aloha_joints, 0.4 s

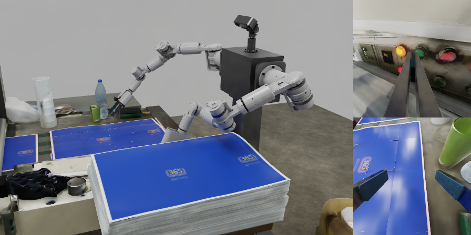R joints -10 43 -49 -33 14 -27 112, 596 -746 100, 70 8 -71, 1 -99 -10, 93. L joints -146 -110 -3 64 148 85 6, 450 14 54, 40 -1 -92, -92 0 -40, 0. Camera 985 1615 924, -32 -88 -34, -94 34 0
[-2.553, -1.916, -0.049, 1.112, 2.589, 1.487, 0.105, 0.00, -0.175, 0.752, -0.851, -0.578, 0.243, -0.475, 1.959, 0.99]

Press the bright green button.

[-2.561, -1.916, -0.019, 1.108, 2.570, 1.466, 0.089, 0.00, -0.175, 0.752, -0.851, -0.578, 0.243, -0.475, 1.959, 1.00]
